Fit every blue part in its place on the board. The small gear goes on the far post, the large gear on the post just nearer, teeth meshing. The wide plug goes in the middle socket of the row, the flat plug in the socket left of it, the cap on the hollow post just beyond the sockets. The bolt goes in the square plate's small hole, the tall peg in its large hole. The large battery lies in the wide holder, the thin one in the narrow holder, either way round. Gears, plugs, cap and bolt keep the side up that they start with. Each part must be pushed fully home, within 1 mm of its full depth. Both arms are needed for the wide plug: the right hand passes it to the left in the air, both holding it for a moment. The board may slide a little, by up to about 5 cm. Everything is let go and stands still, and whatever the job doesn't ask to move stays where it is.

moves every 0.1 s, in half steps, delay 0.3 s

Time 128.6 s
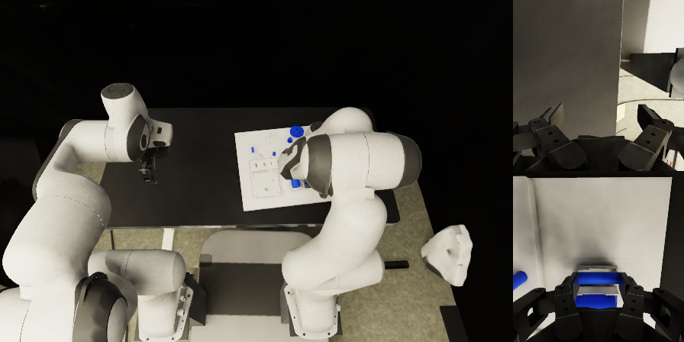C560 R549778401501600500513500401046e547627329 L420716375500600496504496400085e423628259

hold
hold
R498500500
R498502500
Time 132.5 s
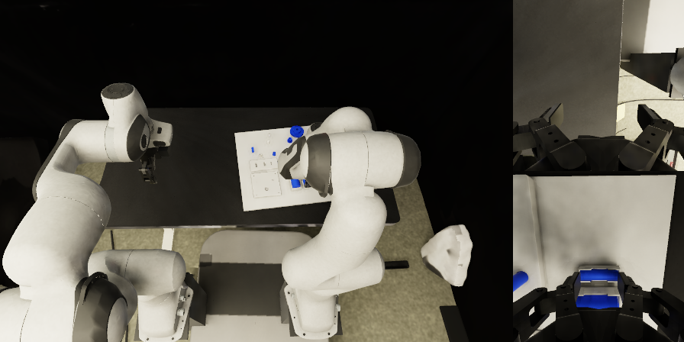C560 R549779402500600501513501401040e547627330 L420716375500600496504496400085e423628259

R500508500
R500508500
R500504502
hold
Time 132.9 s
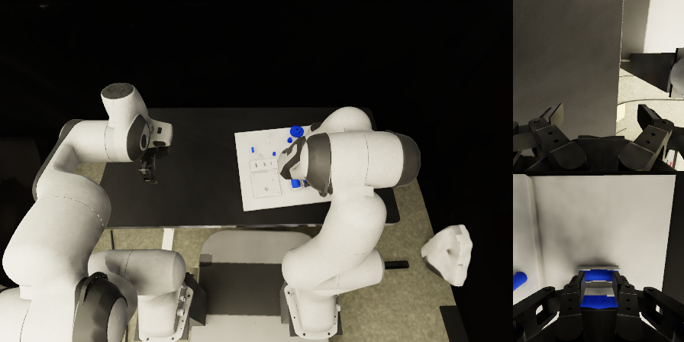C560 R549779402500600500513500401032e547627330 L420716375500600496504496400085e423628259

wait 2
R500486502
R500470502
R496446520
R495434538
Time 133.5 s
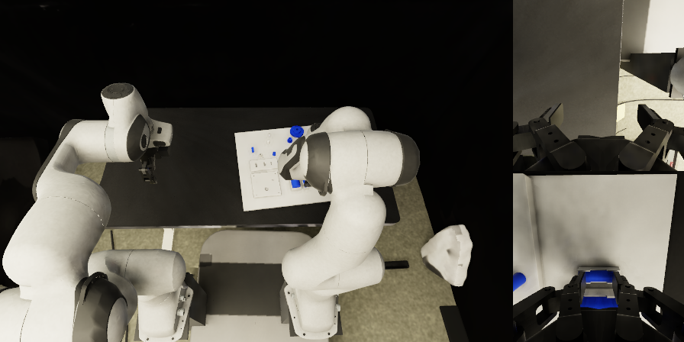C560 R549780402500600501513501401032e547627330 L420716375500600496504496400085e423628259

R491444569
R486458585496498498500
R486482581
R489496571
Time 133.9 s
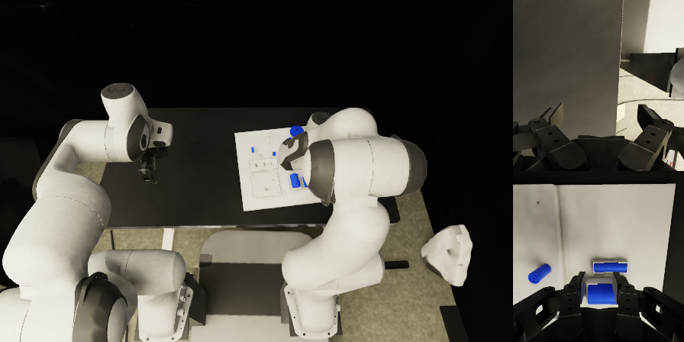C560 R548769408500600501513501401032e547626326 L420716375500600496504496400085e423628259

R495508546
R496512532
R497514516
R497512508
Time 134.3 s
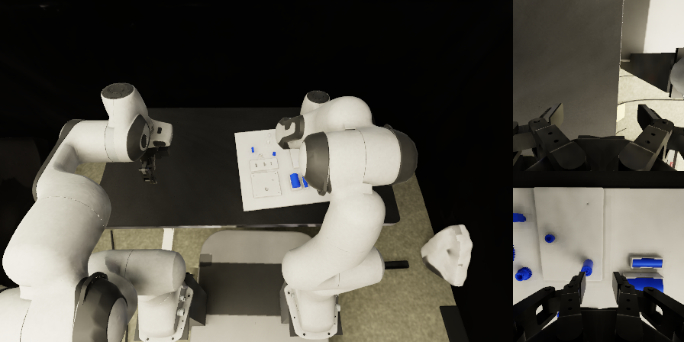C560 R546765424501600500514500401032e546628332 L420716375500600496504496400085e423628259

R498506504
hold
hold
hold
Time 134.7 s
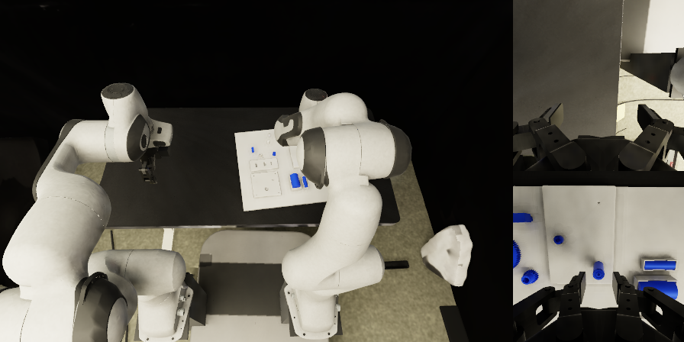C560 R545768427501600500514500401032e546630337 L420716375500600496504496400085e423628259

hold
R500510498
R502518498
R502530500
R502534502
R502528502
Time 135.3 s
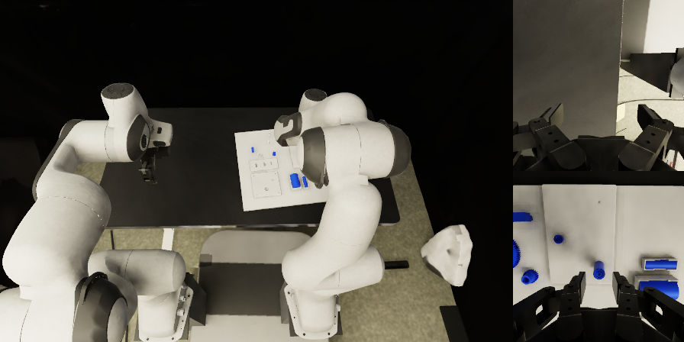C560 R545769427501600499514499401032e546631337 L420716375500600496504496400085e423628259

R500520502
R500510502
R500506502
R500504502
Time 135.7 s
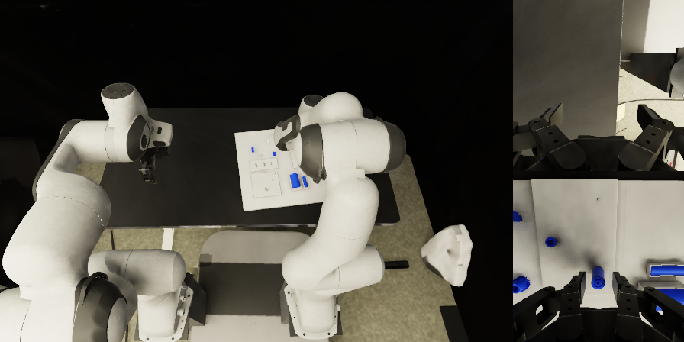C560 R545775427501600499513499401032e546633341 L420716375500600496504496400085e423628259

hold
R500502502502500500467
R502502502502500500467
R500502498500500500470
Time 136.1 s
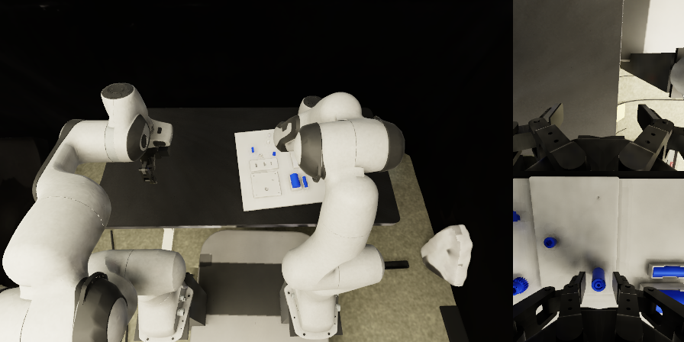C560 R545776427501600500513499401032e545634342 L420716375500600496504496400085e423628259

R500500498500500500479
R500500500500500500485
R500500500500500500485
R500490500500500500485
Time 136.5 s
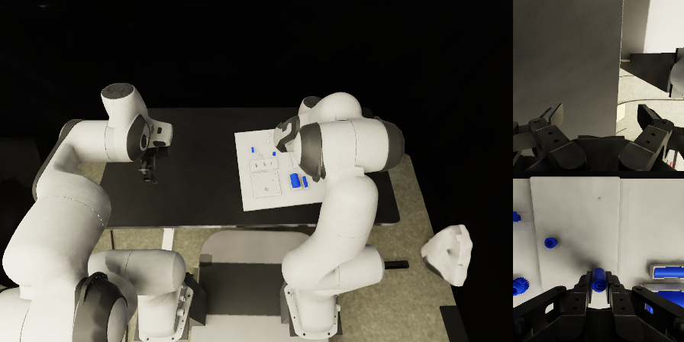C560 R545776427501600500513500401015e545634342 L420716375500600496504496400085e423628259

R500480500
R500470498
R500468498
R500472498
R500476498
R491476489
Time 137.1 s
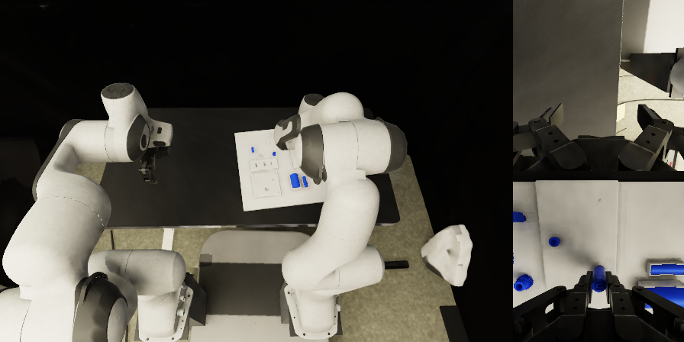C560 R545772427501600500513500401015e546632340 L420716375500600496504496400085e423628259

R480474478
R453480454
R435486437
R420496424
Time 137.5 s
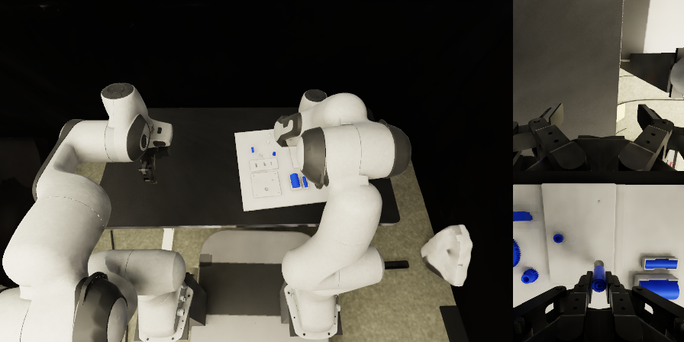C560 R544767426500600500513500401015e546630335 L420716375500600496504496400085e423628259

R420500424
R422506424
R421510426
R429516434
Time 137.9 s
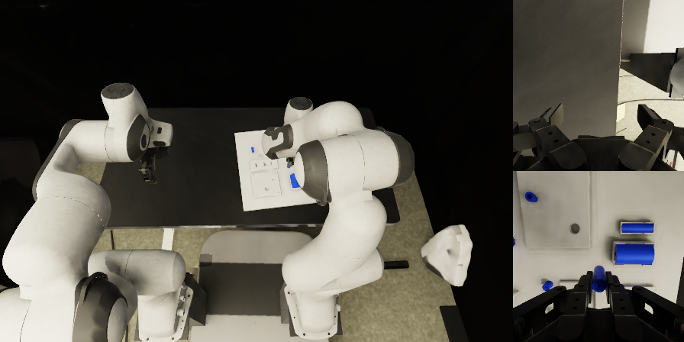C560 R530765413500600500514500401015e543626326 L420716375500600496504496400085e423628259

R438518443
R463522463
R478524478
R492524493
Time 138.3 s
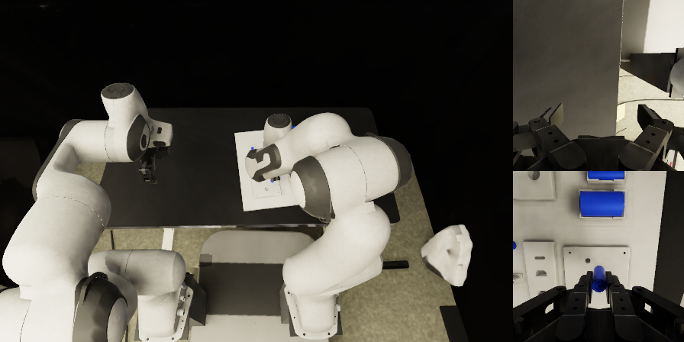C560 R514768398501600500514500401015e541624320 L420716375500600496504496400085e423628259

R498522500
R500510502
hold
hold
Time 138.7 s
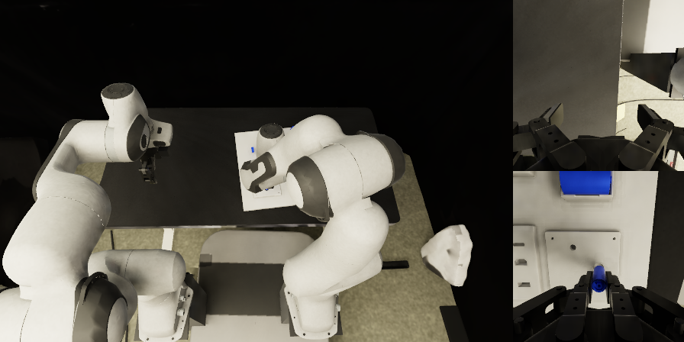C560 R509773394501600500513500401015e539625322 L420716375500600496504496400085e423628259

hold
hold
hold
hold
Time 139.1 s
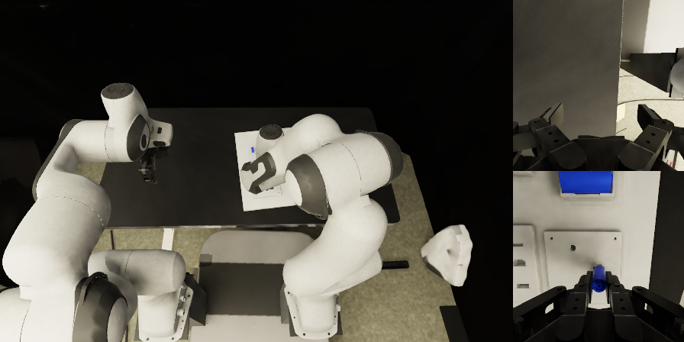C560 R509774394501600500513500401015e538625323 L420716375500600496504496400085e423628259

hold
R500502500
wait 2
R500504500
R500504500
R500504500
hold
R500504500
R500504500
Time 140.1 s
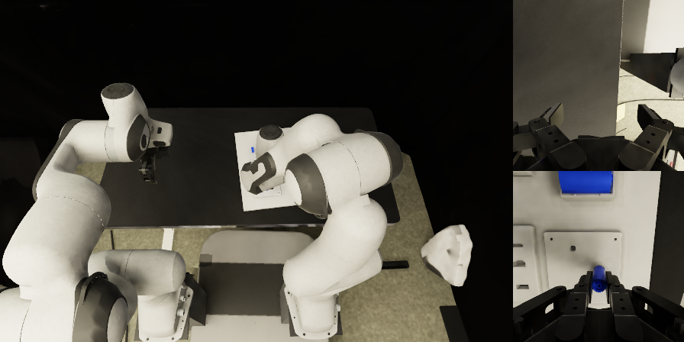C560 R509774394501600500513500401015e538625323 L420716375500600496504496400085e423628259

R500506500
R500506500
R500504500
hold
hold
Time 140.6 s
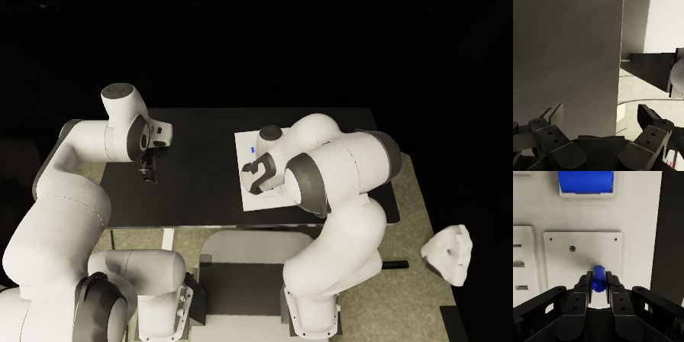C560 R509775394501600500513500401015e538626324 L420716375500600496504496400085e423628259

hold
R500504500
R500506500
R500508500
R500508500
R500506500
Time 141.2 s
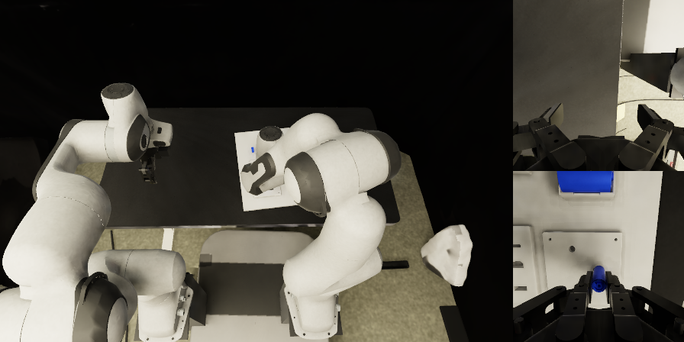C560 R509775394501600500513500401015e538626325 L420716375500600496504496400085e423628259

hold
hold
hold
R500500500500500500514
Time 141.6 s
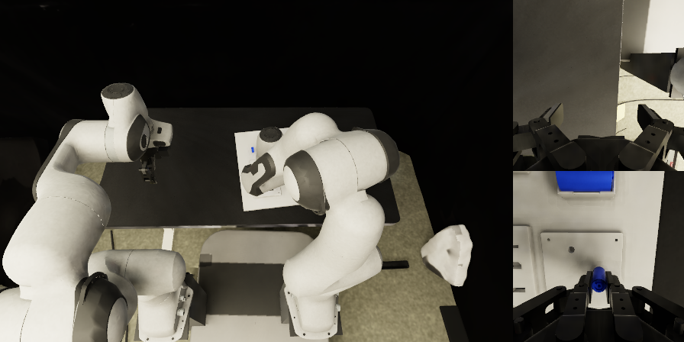C560 R509776394501600500513500401015e538626326 L420716375500600496504496400085e423628259

R500500500500500500512
R500500500500500500512
R500500500500500500505
hold
hold
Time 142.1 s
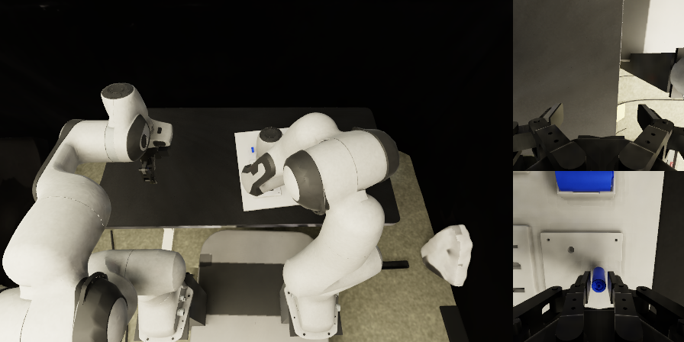C560 R510777394501600500513500401024e538626326 L420716375500600496504496400085e423628259

R500482500
R500466500
R517448517
R532446532
R560468561
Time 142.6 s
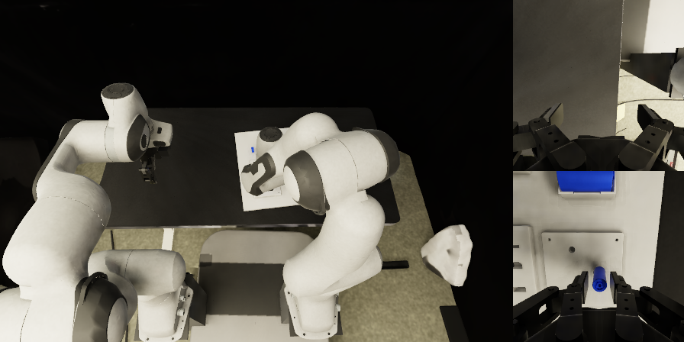C560 R510775394501600501513500401027e538626325 L420716375500600496504496400085e423628259

R572488576
R578502584
R574502584
R570502582
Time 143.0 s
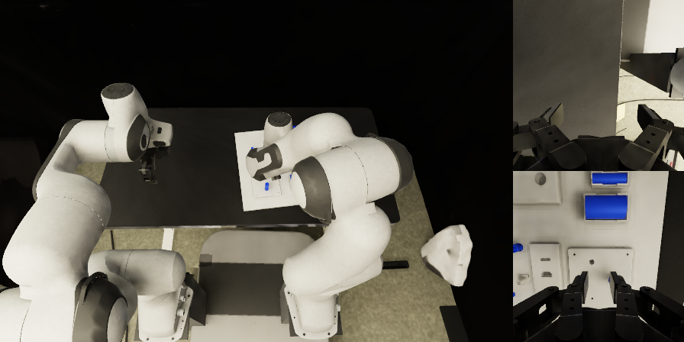C560 R518766403501600501513501401027e541624321 L420716375500600496504496400085e423628259

R572504582
R572510584
R572510584
R563512573
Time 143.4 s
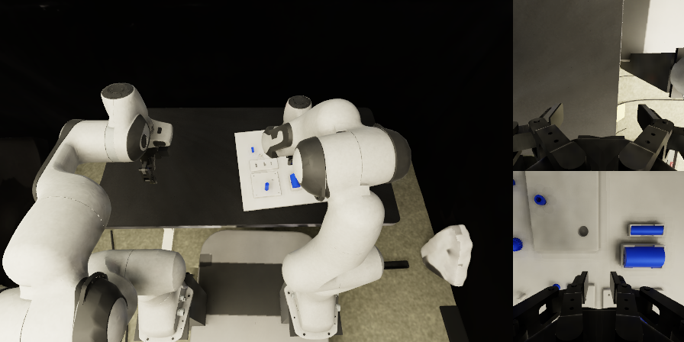C560 R534767421502600501513501401027e544628332 L420716375500600496504496400085e423628259

R553514562
R535516543
R524516532
R511514517
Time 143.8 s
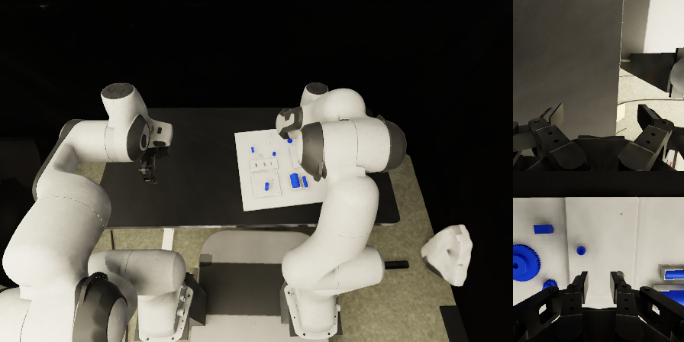C560 R549769437502600501513500401027e547634343 L420716375500600496504496400085e423628259

R505512508
R500506502
hold
hold
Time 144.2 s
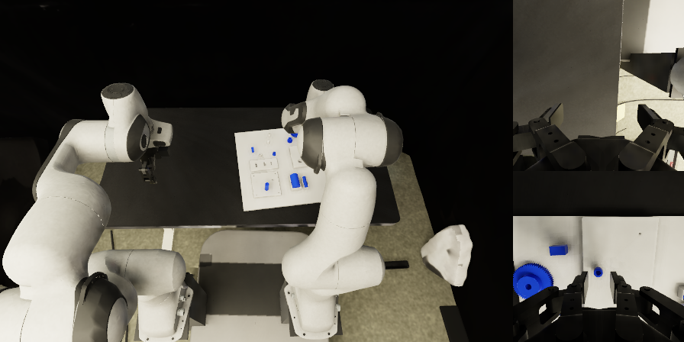C560 R554772443502600500513500401027e548638349 L420716375500600496504496400085e423628259

hold
hold
hold
hold
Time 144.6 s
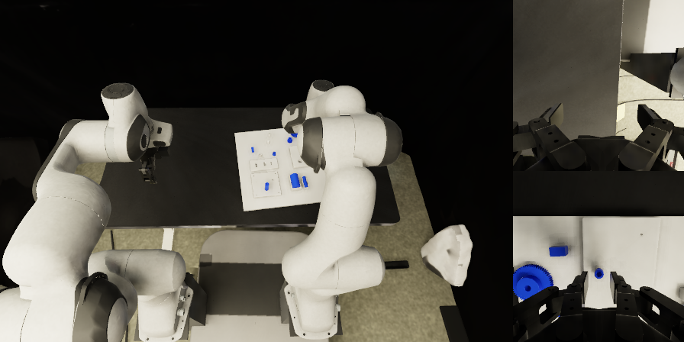C560 R554773443501600500513500401027e548639349 L420716375500600496504496400085e423628259

R500508500
R502518500
R502526500
R502528502
R500518504
R498510504
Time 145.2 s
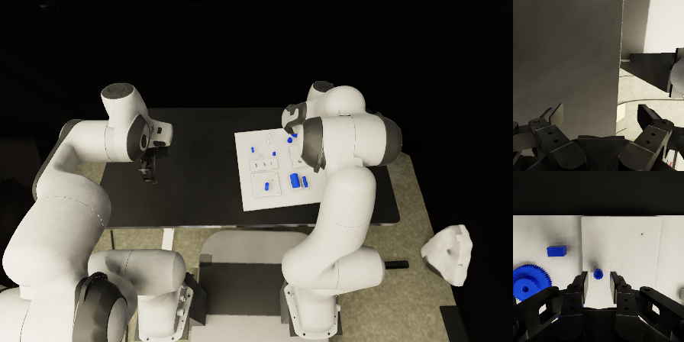C560 R554775443501600500513500401027e548639350 L420716375500600496504496400085e423628259

R500504502
hold
R500502500500500500473
R500502500500500500473
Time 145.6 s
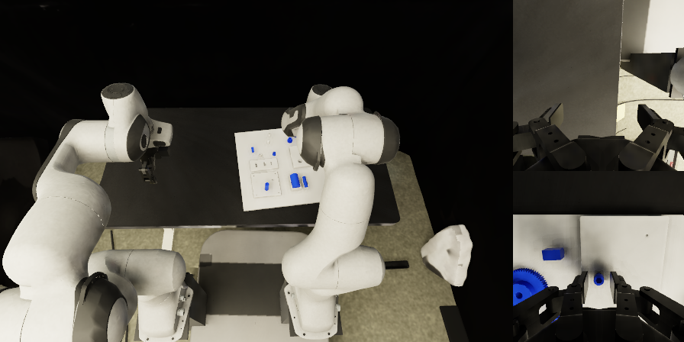C560 R554778443501600500513500401027e548641352 L420716375500600496504496400085e423628259

R500502500500500500476
R500502502500500500484
R500502500500500500488
R500502500500500500488
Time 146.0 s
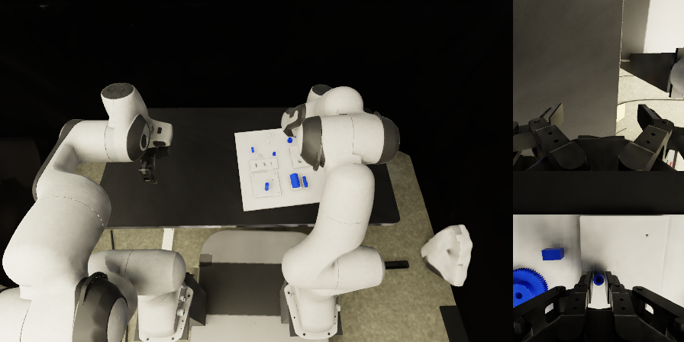C560 R554778443501600500513500401013e548641352 L420716375500600496504496400085e423628259

R500492500500500500488
R500482500
R500472500
R500466500
R500468498
R500474498
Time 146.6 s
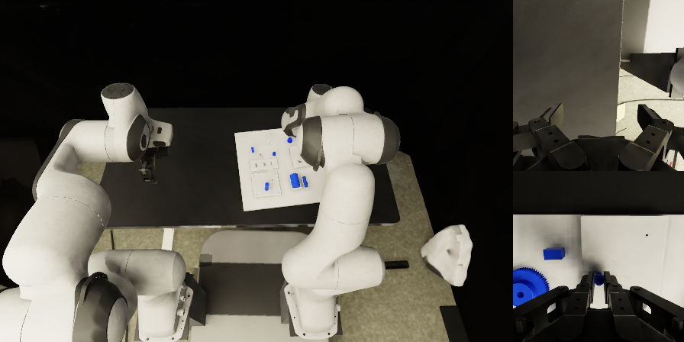C560 R554777443501600500513500401011e548641352 L420716375500600496504496400085e423628259

R493474487
R484472479
R459476455
R442482439
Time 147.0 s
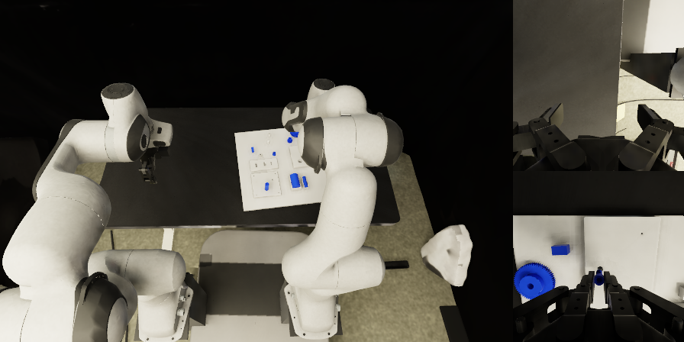C560 R554771443500600500513500401011e548638348 L420716375500600496504496400085e423628259

R431492427
R430496424
R430500422
R430502422
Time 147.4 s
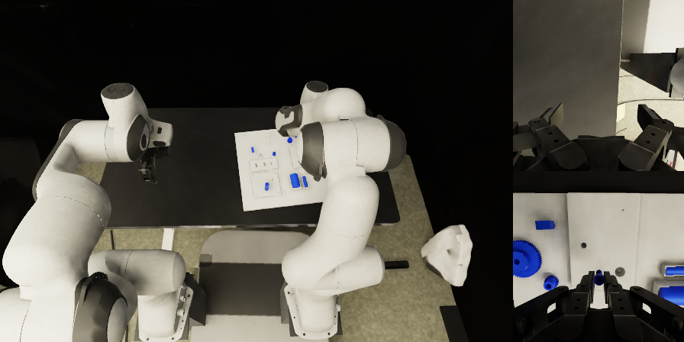C560 R544768434500600500514499401011e546633341 L420716375500600496504496400085e423628259

R430504424
R431508427
R441514437
R452516448
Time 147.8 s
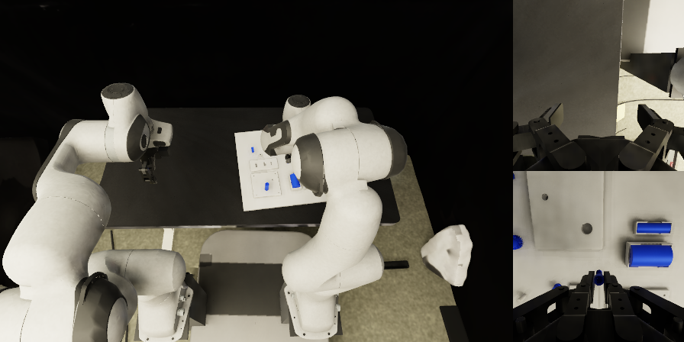C560 R529769418500600500514499401011e543629333 L420716375500600496504496400085e423628259

R472518468
R484518479
R495518492
R498518498
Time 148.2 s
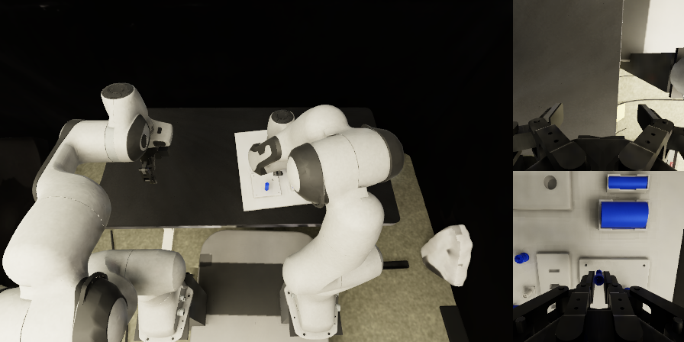C560 R517772406501600500514500401011e540627329 L420716375500600496504496400085e423628259

R500508502
hold
R502496502
hold
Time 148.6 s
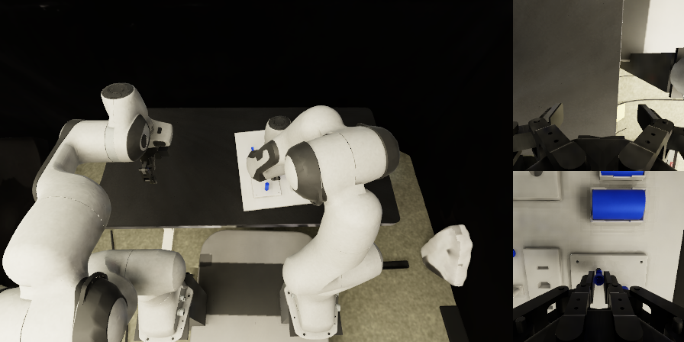C560 R516776404500600500513500401011e539628330 L420716375500600496504496400085e423628259

hold
hold
hold
hold
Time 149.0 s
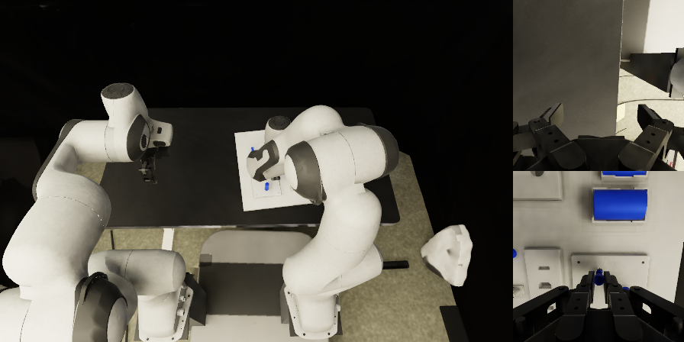C560 R516776405501600500513500401011e539628330 L420716375500600496504496400085e423628259

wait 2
R498500500
R498502500
hold
R500504500
R500504500
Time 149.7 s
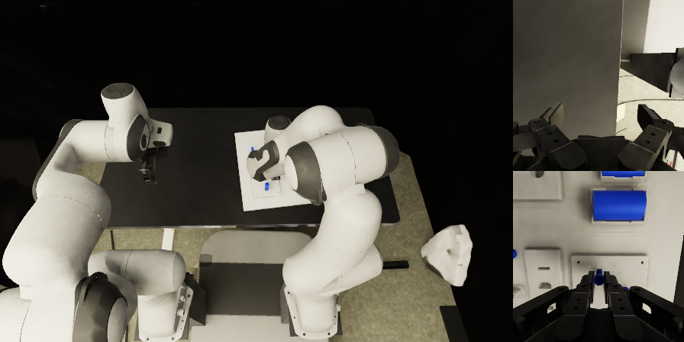C560 R516775405501600500513500401011e539628330 L420716375500600496504496400085e423628259

R500504500
R500504502
R500504502
R498504502
R498504502
R500504500
R500506500
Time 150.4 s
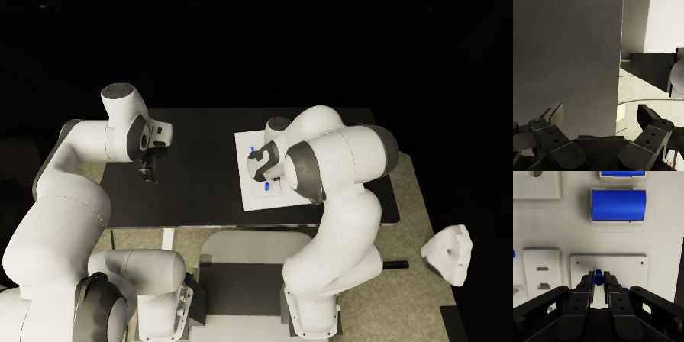C560 R516776404501600500513500401011e539628331 L420716375500600496504496400085e423628259

R500506500
R500504500
hold
hold
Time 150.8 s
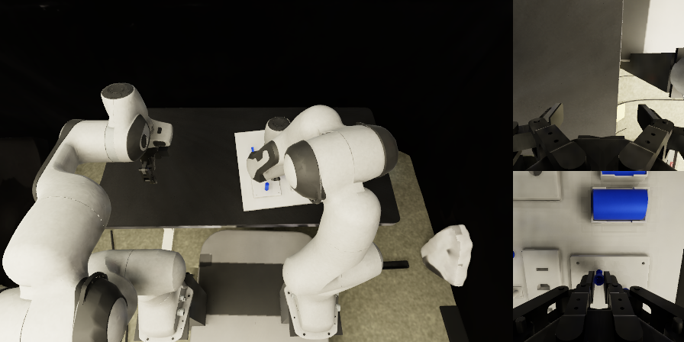C560 R516777405501600500513500401011e539628331 L420716375500600496504496400085e423628259

hold
R500504500
R500508500
R500510500
R500510500
R500504500
hold
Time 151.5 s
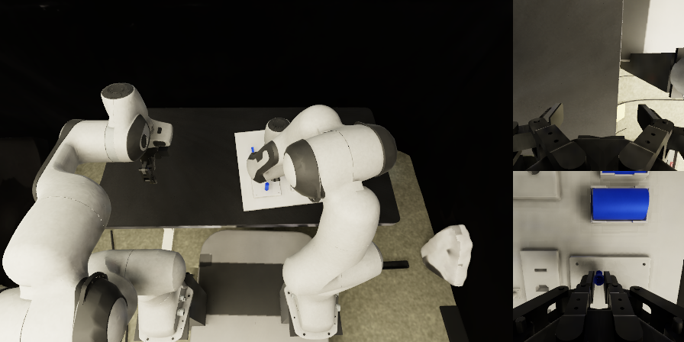C560 R516778405501600500513500401011e538629332 L420716375500600496504496400085e423628259

hold
hold
R500500500500500500514
R500500500500500500512
R500500500500500500512
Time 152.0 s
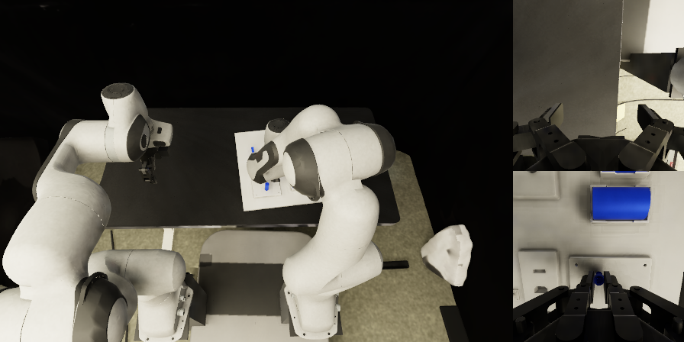C560 R516779405501600500513500401011e538629333 L420716375500600496504496400085e423628259

R500500500500500500505
hold
hold
R500484500500500500506
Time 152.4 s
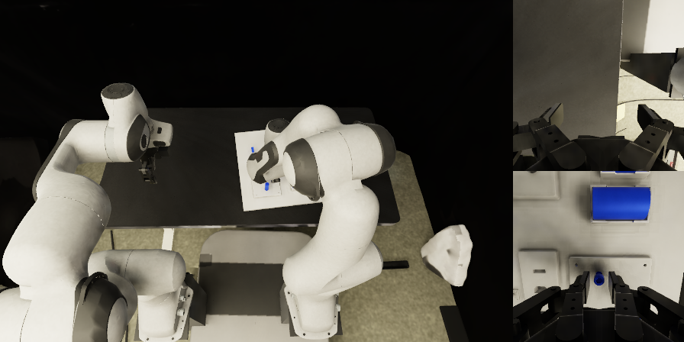C560 R516779405501600500513500401024e538629333 L420716375500600496504496400085e423628259

R500468500500500500506
R512460529
R524464558
R537482591
R539494599
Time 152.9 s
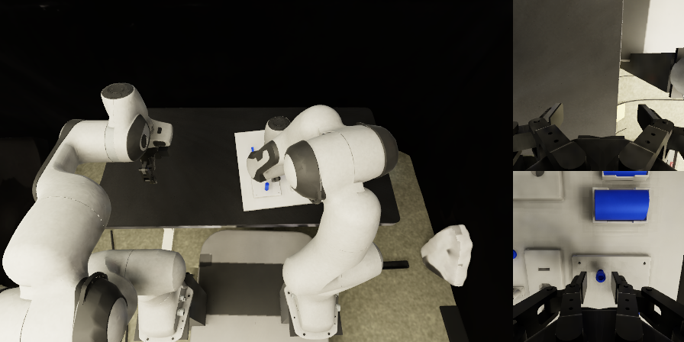C560 R516775406501600501513501401029e539629332 L420716375500600496504496400085e423628259

R536500601
R535498599
R537500599
R537502599
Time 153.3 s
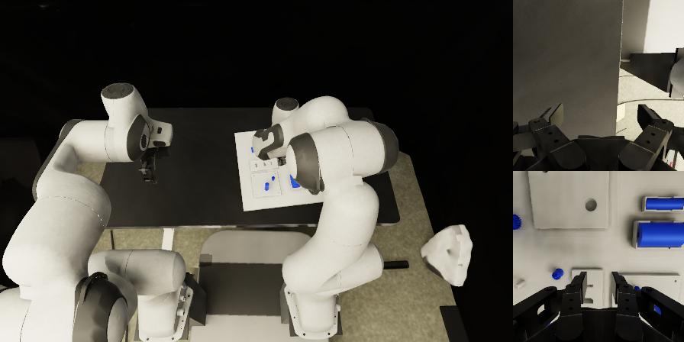C560 R524771423501600501513501401029e541631337 L420716375500600496504496400085e423628259

R530508586
R526508576
R516508551
R511508537
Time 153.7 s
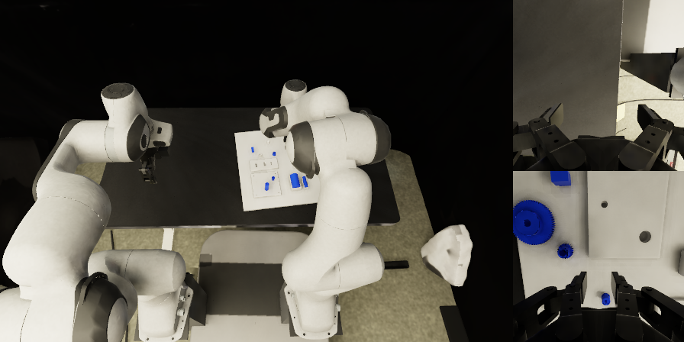C560 R532772444501600501513501401029e542639349 L420716375500600496504496400085e423628259

R505510518
R501508512
R500504504
hold
